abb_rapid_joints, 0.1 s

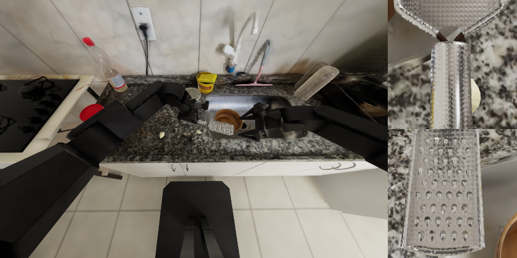R joints -33 60 56 -101 -51 38 23, 466 -188 114, 21 74 -64, 96 -26 1, 85. L joints 46 -19 -53 76 54 -64 -70, 515 11 87, -13 -47 -87, -96 27 -1, 20. Torso joints 20. Base. Camera 219 24 520, 50 0 -87, -1 -100 0
T_ROB_R: MoveAbsJ [-32.9,60.3,56.0,-101.0,-51.0,37.9,23.5], vmax, fine, tool0;
T_ROB_R: g_MoveTo 84.6;
T_ROB_L: MoveAbsJ [45.5,-18.9,-53.3,76.0,53.6,-64.0,-70.0], vmax, fine, tool0;
T_ROB_L: g_MoveTo 20.2;
Set_torso [20.0];
Set_base [0.0,0.0,0.0];

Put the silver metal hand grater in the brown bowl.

T_ROB_R: g_MoveTo 85.4;
T_ROB_L: MoveAbsJ [45.7,-19.0,-53.2,76.0,53.6,-64.0,-70.0], vmax, fine, tool0;
T_ROB_L: g_MoveTo 0.0;
